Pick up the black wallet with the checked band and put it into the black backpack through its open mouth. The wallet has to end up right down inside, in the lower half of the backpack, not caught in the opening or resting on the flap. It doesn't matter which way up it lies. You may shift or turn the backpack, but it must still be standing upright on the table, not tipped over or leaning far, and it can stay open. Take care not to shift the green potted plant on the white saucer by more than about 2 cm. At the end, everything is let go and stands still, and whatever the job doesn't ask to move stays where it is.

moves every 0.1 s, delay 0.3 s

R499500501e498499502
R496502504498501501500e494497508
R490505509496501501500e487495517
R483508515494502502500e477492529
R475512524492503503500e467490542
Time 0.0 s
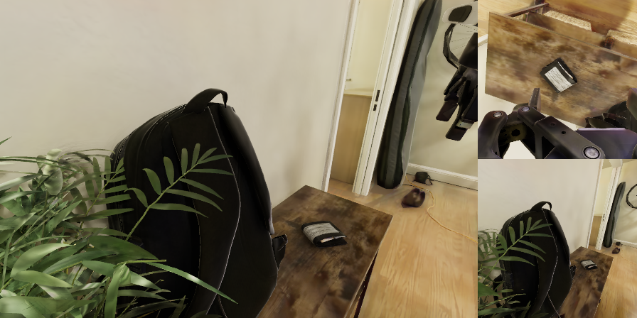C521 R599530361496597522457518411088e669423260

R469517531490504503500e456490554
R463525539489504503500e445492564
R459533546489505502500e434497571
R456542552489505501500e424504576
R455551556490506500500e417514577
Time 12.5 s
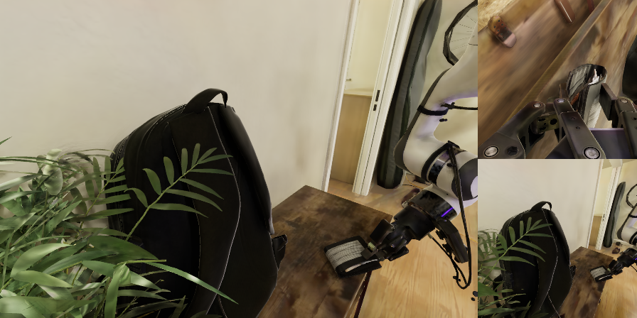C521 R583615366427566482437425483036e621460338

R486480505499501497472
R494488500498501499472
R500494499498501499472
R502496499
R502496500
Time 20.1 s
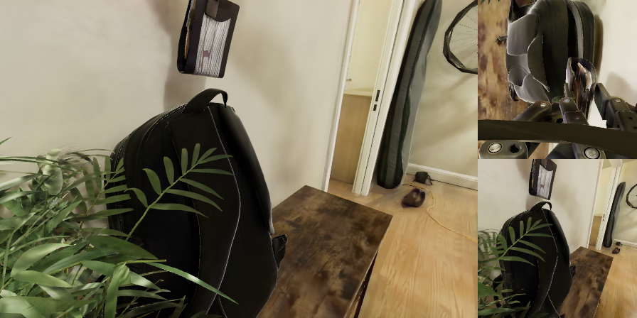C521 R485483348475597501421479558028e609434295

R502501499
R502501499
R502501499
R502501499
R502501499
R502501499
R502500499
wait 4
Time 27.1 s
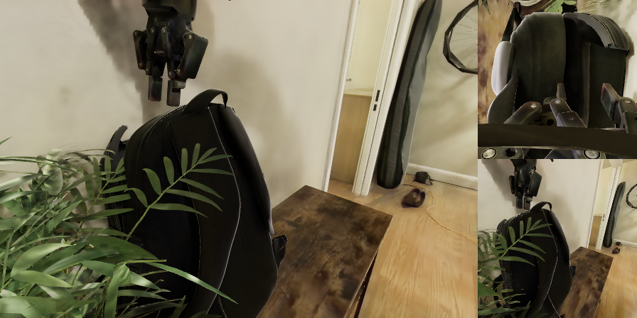C521 R469515344485599493418492557042e589455300

hold
hold
R502492500
R504483501501500502500
R508473502502500503500
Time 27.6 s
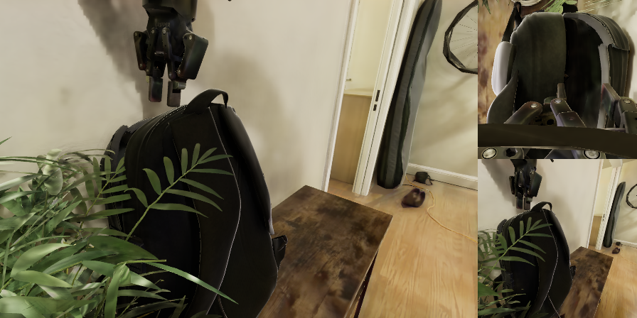C521 R469516343485599493418492557042e590454300

R513465503503500504500
R519460504503500504500
R524459504503500504500
R528460505503500504500
R529461505503500505500
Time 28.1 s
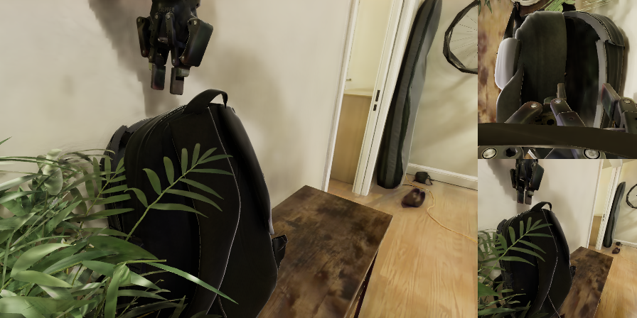C521 R471509344483598495419489557042e592450299

R521473503503500504500
R513484501502500503500
R505494499
hold
R497500501
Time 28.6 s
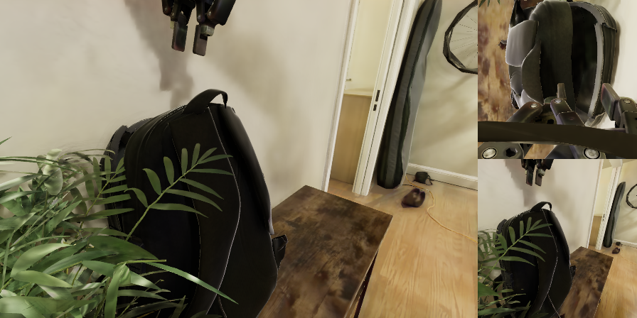C521 R480496346479598498420484557042e602440296

R496499501
R496497501
R497496500
R498497499
R498498499
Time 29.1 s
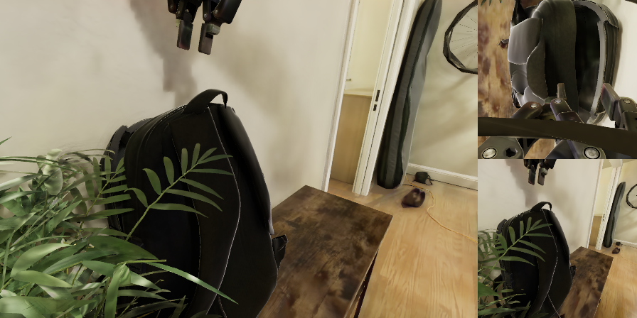C521 R481496346478598498420483557042e604438295

hold
hold
hold
hold
hold
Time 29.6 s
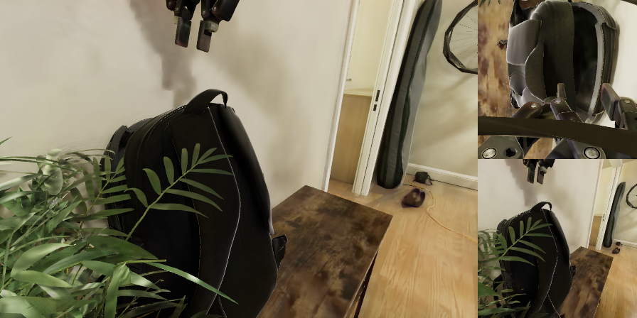C521 R481495346478597499420482557042e604438295

hold
hold
hold
hold
hold
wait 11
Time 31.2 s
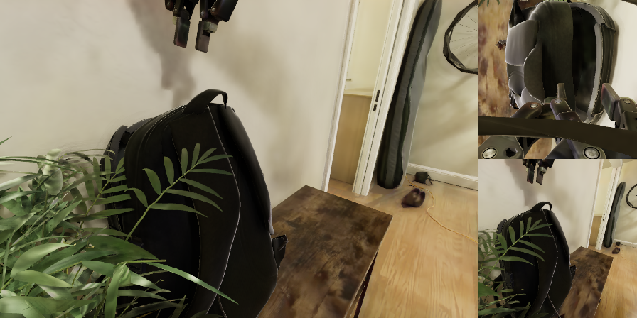C521 R480495346478597499420482557042e604438295

done
